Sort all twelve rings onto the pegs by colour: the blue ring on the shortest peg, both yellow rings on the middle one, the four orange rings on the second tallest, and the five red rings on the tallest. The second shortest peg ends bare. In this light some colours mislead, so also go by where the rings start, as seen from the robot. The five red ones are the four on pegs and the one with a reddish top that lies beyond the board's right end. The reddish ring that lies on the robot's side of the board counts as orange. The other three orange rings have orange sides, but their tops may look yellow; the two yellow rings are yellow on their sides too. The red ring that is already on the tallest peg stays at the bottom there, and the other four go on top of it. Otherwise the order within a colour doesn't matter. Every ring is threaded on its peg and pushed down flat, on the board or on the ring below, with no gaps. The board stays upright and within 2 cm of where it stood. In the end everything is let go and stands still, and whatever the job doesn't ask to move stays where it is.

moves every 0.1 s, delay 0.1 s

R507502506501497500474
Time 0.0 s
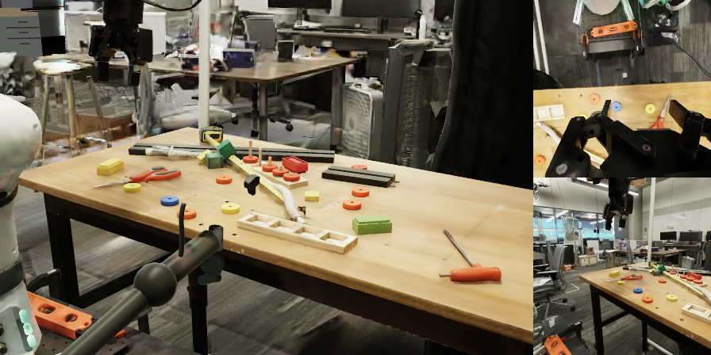C518 R431552541488598482422502562082e388470445

R514505511502493501474
R526508520503488501476
R536511526503485501486
R539511528503484501495
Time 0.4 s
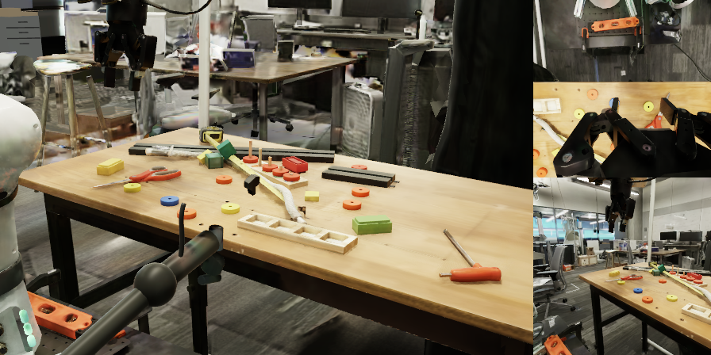C518 R434553543489598484418500557058e389469447

R542511531503483501500
R543511533503482501500
R543511533503482500500
R544511534503482500500
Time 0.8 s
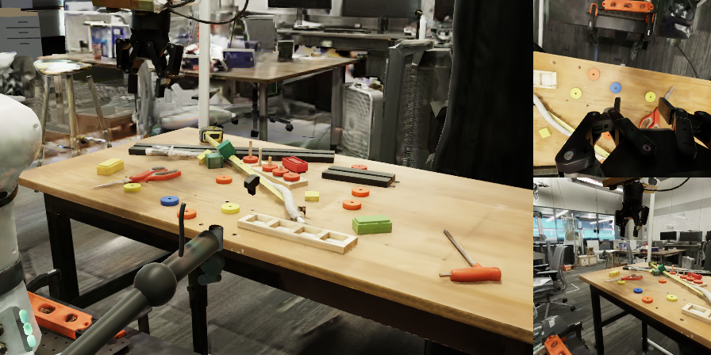C518 R444557551490599486410497543056e395468455

R545512534503482500500
R544511533503482500500
R545512533503482500500
R546513534503481500500
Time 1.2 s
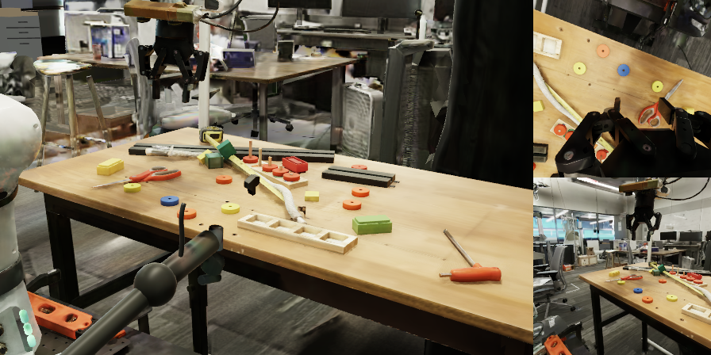C518 R456562560492599489403495524056e403469465

R545513533503482499500
R546513533503481499500
R546514533503481499500
R546514532503482499500
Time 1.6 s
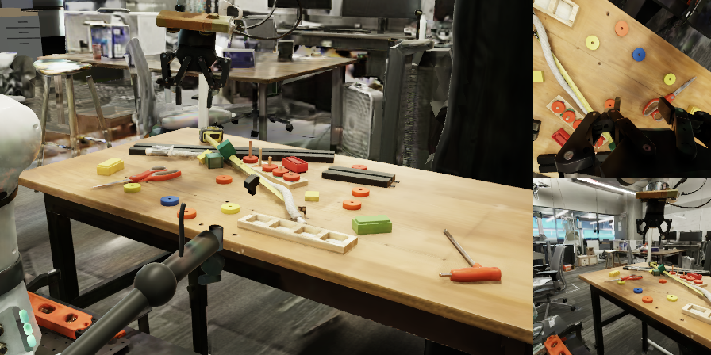C518 R466566569493599491400494505056e409471475

R547515533503482499500
R547516533503481498500
R546516533503481498500
R545518533503481498500
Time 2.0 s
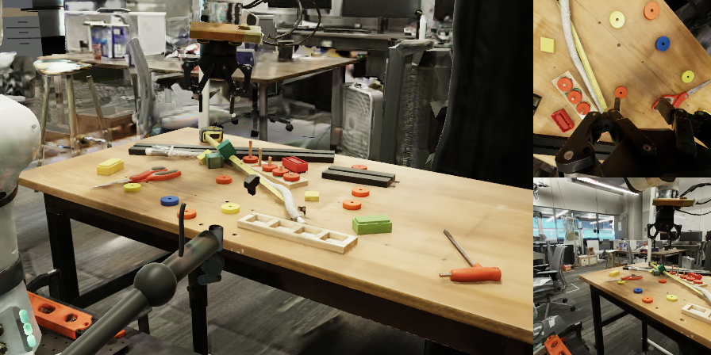C518 R475571576495600493401494490056e415474482

R545519533503481498500
R545519532503482498500
R544522532503482498500
R543523531503482498500
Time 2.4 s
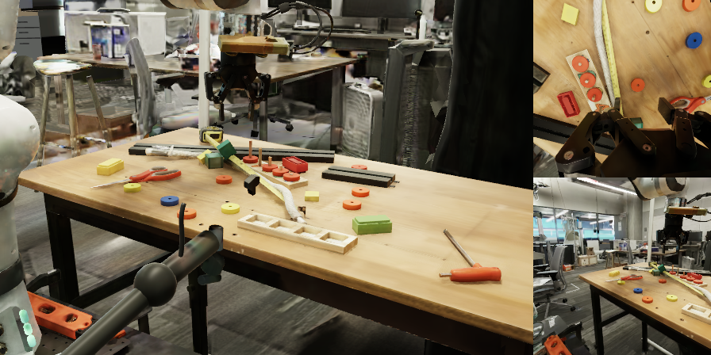C518 R485577584496600496404495472056e422480491

R539522530503483498500
R531516524502487498500
R526515521502488498500
R522513518502489498500
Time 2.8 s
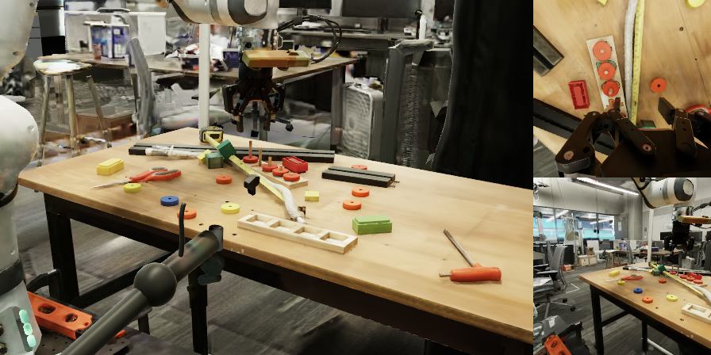C518 R494585591498600497410497457056e428486498

R520511517502490498500
R518510514502492498500
R516508513502493498500
R514506511502495499500
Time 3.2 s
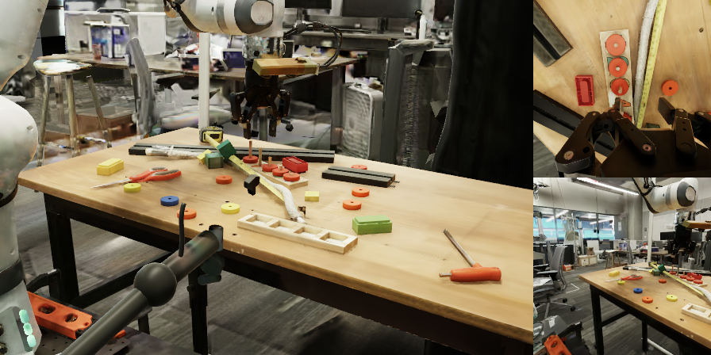C518 R497588594499600498413498450056e430489501

R513505509501495499500
R512505508501495499500
R511506508501495498500
R511507508502495498500
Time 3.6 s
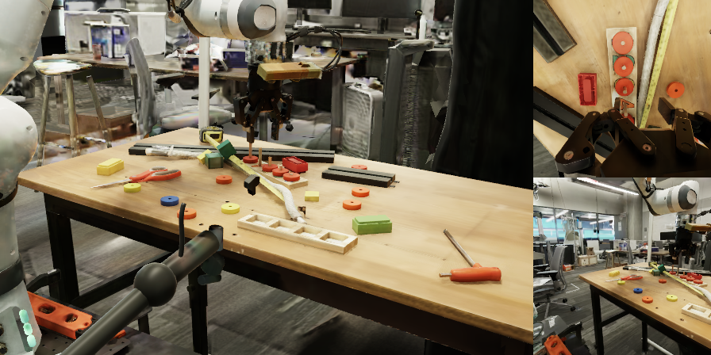C518 R498591595499600498415498447056e432491502

R510505507502496499500
R509502506501497499500
R509499505
R508498505
